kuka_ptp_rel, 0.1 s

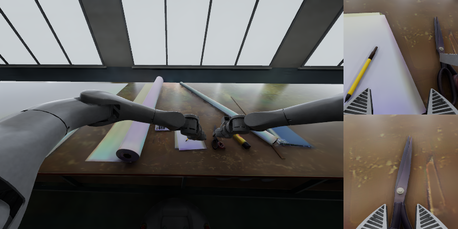R joints 60 -59 -150 -111 130 4 -38, 588 -331 39, 53 -9 -84, -18 -98 -1, 40. L joints -32 19 108 -105 -131 -1 54, 528 -163 86, 48 -35 -81, -31 -93 22, 82. Base. Camera 54 27 639, 81 0 -59, 0 -100 0

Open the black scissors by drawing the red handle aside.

R: PTP_REL {A1 1.21, A2 -1.47, A3 -1.43, A4 -0.25, A5 -1.93, A6 -1.34, A7 1.63}
R: GRIP(42.1)
L: PTP_REL {A1 -0.19, A2 -1.18, A3 0.37, A4 0.84, A5 -0.09, A6 -0.68, A7 -0.13}
L: GRIP(69.3)
